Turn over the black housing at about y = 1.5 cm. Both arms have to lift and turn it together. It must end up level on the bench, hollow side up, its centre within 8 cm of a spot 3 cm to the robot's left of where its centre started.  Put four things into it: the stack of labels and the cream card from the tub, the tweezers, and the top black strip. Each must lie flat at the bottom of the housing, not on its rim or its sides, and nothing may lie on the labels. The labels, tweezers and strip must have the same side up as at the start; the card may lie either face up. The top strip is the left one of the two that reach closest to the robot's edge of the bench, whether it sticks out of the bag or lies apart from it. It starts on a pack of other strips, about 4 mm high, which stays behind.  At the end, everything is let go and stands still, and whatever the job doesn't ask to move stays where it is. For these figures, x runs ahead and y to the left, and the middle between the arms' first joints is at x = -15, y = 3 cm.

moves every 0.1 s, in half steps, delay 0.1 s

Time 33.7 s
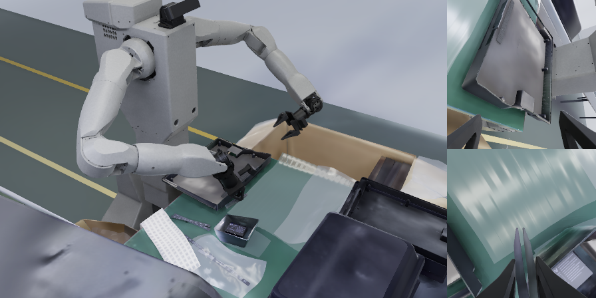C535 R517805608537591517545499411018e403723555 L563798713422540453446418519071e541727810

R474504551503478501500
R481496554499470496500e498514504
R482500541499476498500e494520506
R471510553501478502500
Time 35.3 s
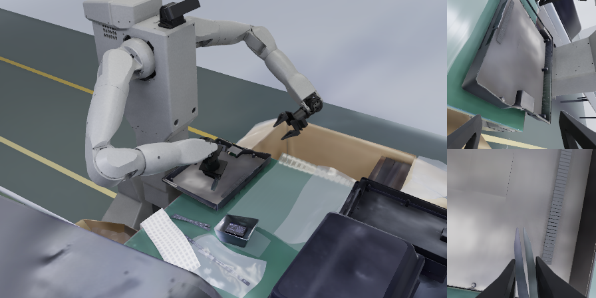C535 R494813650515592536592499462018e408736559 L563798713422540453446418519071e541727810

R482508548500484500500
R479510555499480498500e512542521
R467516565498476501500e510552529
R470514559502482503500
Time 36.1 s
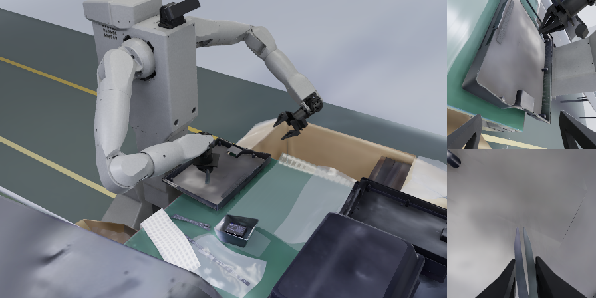C535 R486818668507593536599498486018e414747566 L563798713422540453446418519071e541727810

R472524538503492505500
R487522523
R496522515e479538526
R497518514e473542528
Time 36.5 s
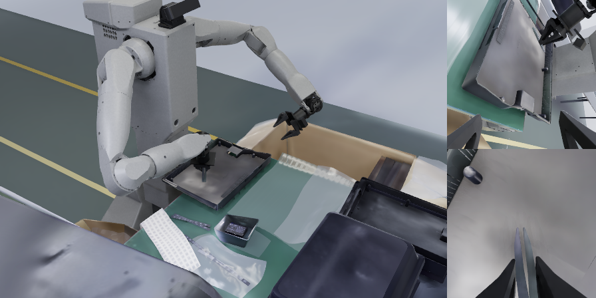C535 R482822675503593537600500491018e415753570 L563798713422540453446418519071e541727810

R482522519502498503500
R476522521503496505500
R488514515e483524518
R499512510e480528521
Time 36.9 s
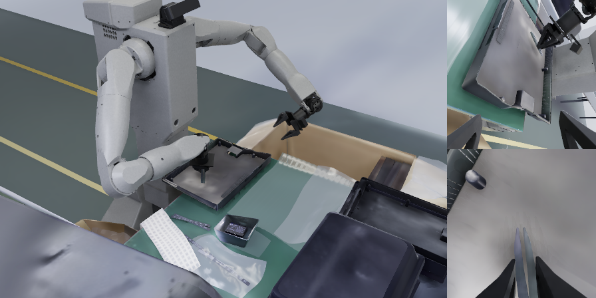C535 R480825677502593537600501493018e411758573 L563798713422540453446418519071e541727810

R490516514
R480514513501498504514
R493504507501498502514
R499500503500500500509
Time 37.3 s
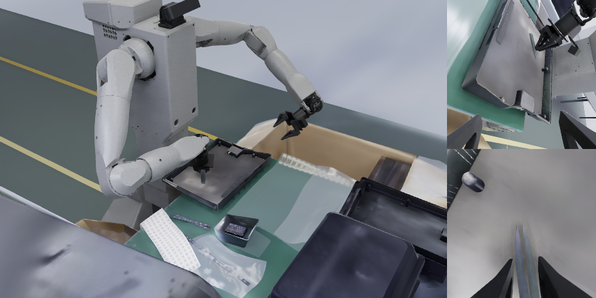C535 R479827679502593537600500493026e409761576 L563798713422540453446418519071e541727810

hold
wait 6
R499484491
R501466483
R513458462496490498540
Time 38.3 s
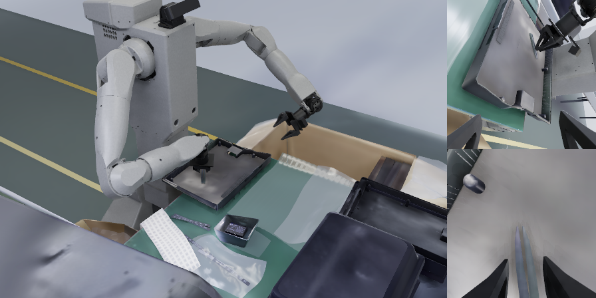C535 R479825679502593538600500493031e410760575 L563798713422540453446418519071e541727810

R524460438492484496540e498466472
R528472448493488493528e493478483
R524482450493488493508
R510486450493480497500
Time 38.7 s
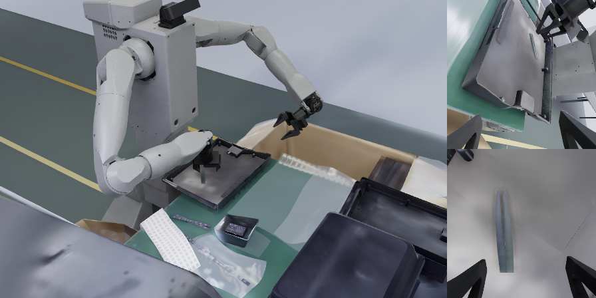C535 R484818669503594533600497501072e410755571 L563798713422540453446418519071e541727810

R534478432490478492500
R534482446492488491500
R525486447492488496500e496484491
R521486445492482496500e495484489
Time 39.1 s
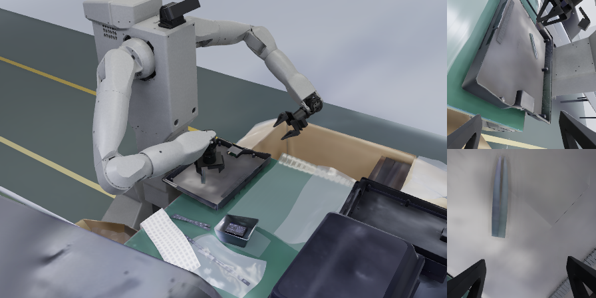C535 R488815659502596529599494515072e412748567 L563798713422540453446418519071e541727810

R526486435489480495500
R520492451493488497500
R526488449492488496500
R529488442491480494500
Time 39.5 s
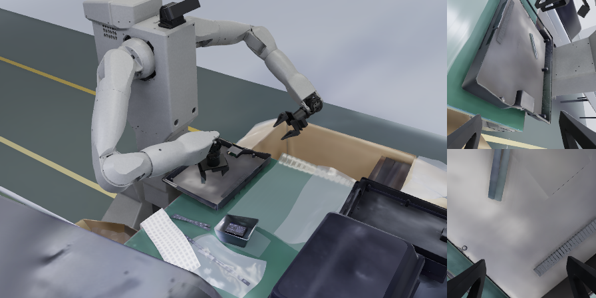C535 R492812650501597524596492527072e412744564 L563798713422540453446418519071e541727810

R530486430488478493500
R537486422490480492500e494476487
R535488423488478493500e493480490
R529496428488480493500
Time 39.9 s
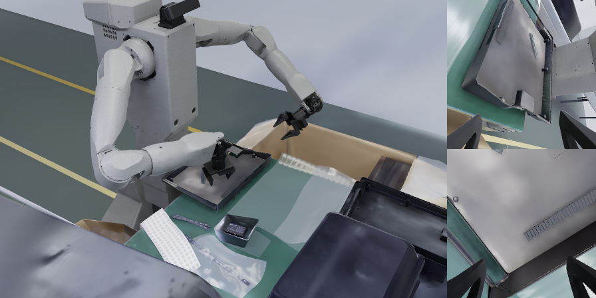C535 R499809637503598518590489543072e413740562 L563798713422540453446418519071e541727810

R522500432489478495500
R530498427489478495500
R533498427488480493500
R532498428490480492500
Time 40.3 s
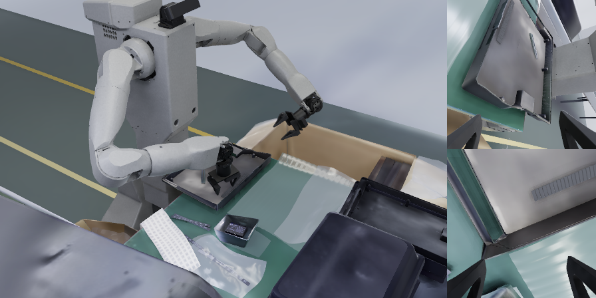C535 R504809624504599511581490558072e412736560 L563798713422540453446418519071e541727810

R527500429491478494500
R528502426489480495500
R530498427488480493500e493494497
R532498428490478492500e493496497
